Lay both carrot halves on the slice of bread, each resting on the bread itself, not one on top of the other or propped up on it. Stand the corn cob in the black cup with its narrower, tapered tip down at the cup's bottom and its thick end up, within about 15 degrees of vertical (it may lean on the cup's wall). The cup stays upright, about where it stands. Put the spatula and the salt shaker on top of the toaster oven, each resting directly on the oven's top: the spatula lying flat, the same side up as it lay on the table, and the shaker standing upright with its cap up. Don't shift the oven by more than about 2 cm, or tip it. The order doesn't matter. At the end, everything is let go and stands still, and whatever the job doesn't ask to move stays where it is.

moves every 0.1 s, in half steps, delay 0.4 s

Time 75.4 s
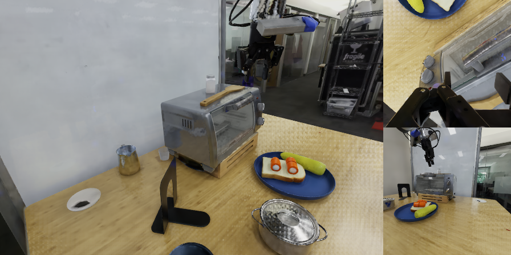C524 R557534402502598520403506477060e635450301

R631608425508462499500
R626610429508462499500
R617616433508464499500
R609620439508464499500
R590618451507472501500
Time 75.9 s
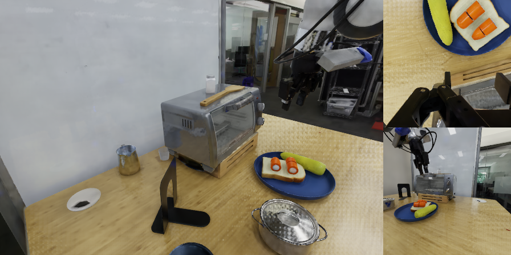C524 R582555387501598521412511455060e651448288

R573614463506480504500
R545590483506488504500
R524570501505494502500
R509542511
R501522517
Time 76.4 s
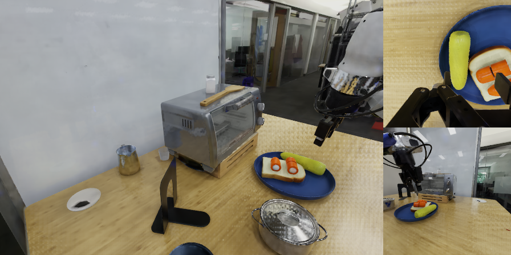C524 R602578375499597523422514438060e657448284

R498510516
R499502518
R499498518
R499496518
R500498515
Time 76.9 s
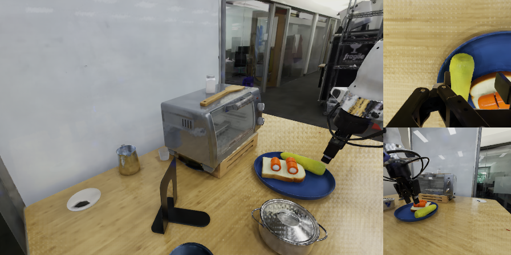C524 R605587373498597523424513436060e654448288

R498500512
R499502507
hold
hold
hold
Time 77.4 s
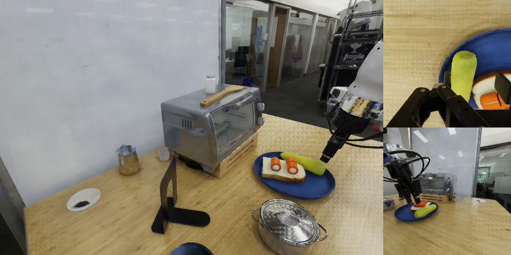C524 R605587375497597525424514436060e653448288

hold
hold
hold
R500514504498502501500
R499532509498504501500
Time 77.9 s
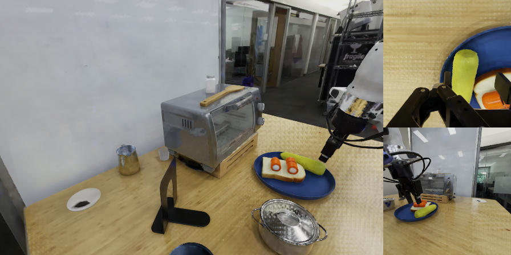C524 R605587376498597525424514437060e651448290

R499550513498508501500
R501564519500508500500
R500566520499506498500
R497564519
R494554516
R491542515
R491526510
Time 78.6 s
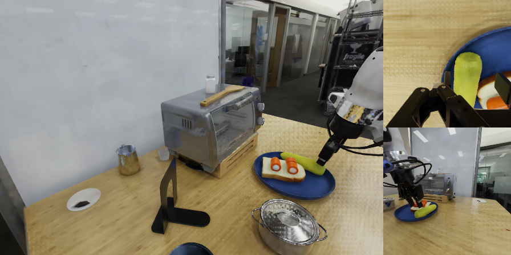C524 R605594378497597525421514440060e646448297

R492514508
R491504504
R493500503
R492498501
R494498500
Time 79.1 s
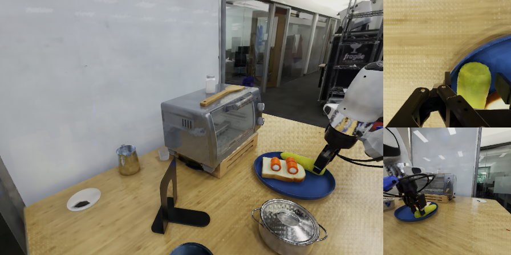C524 R605601379499597524421514440060e640450307

R496498500
hold
hold
hold
R500500500500500500460
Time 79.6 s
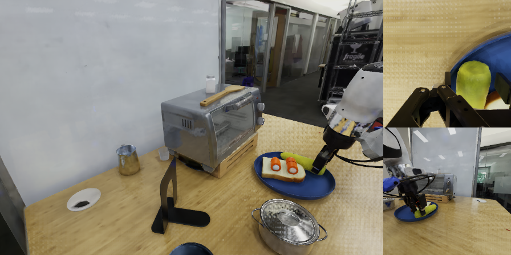C524 R605601380498597525421514440060e639451308

R500500500500500500460
R500500500500500500460
R500500500500500500460
R500500500500500500463
R502500499500500500467
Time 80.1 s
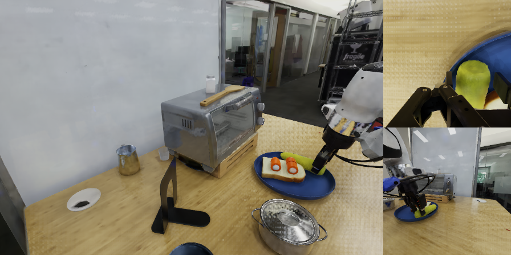C524 R604601380498597525421514440046e639451308

R502500499500500500467
R502484499500500500467
R502470499
R502430499
R502394495
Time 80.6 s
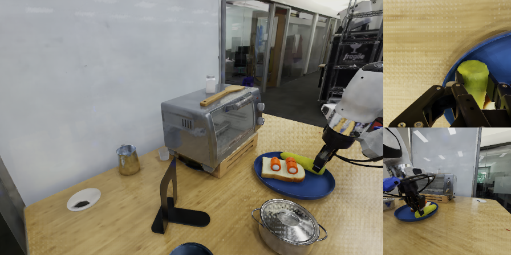C524 R604601380498597525421514440033e640450306

R490368476497498499490
R478356457494498500490
R449364426484504504490
R425376404476510506490
R400394388460518508490
R385406382449526508490
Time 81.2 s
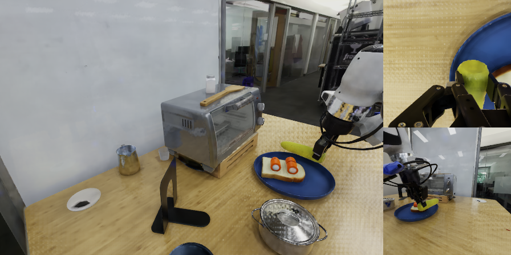C524 R603586383500597526420516442033e647448295

R378418382443532509490
R374428386439534509490
R371434385437536509490
R367440387434538508490
R366444387433536507490
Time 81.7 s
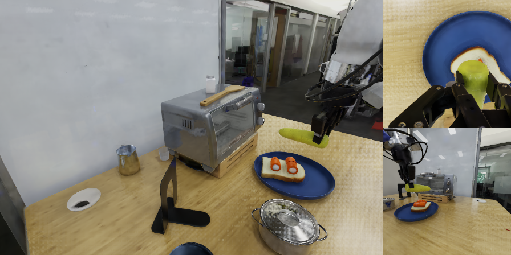C524 R588566366499600506412502453033e658448282

R363444386433536507490
R361446387433536507490
R358444386432536509490
R369446395439532509490
R380448401444528506490
